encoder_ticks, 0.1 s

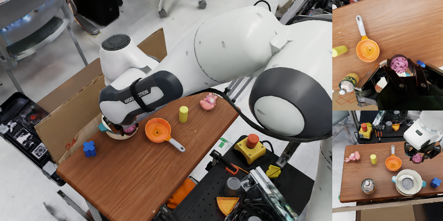R joints 8 18 -2 -120 1 137 14, 576 69 117, -1 1 -100, 15 99 1, 50. Camera 89 405 954, 43 -44 -79, -72 -70 0
2145,2251,2026,683,2056,3611,2213,50

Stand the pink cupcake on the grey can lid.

2112,2385,2022,879,2062,3552,2162,10
